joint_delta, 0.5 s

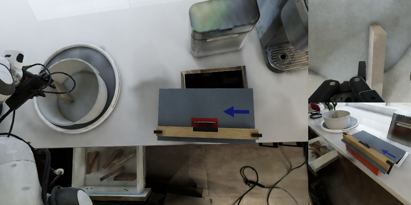R joints 24 38 16 -64 -12 99 -4, 605 404 174, -3 -3 -100, -68 73 -1, 53. Camera 456 -173 881, 17 17 -97, 9 -98 -16

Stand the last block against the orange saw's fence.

R500516499525500487496499
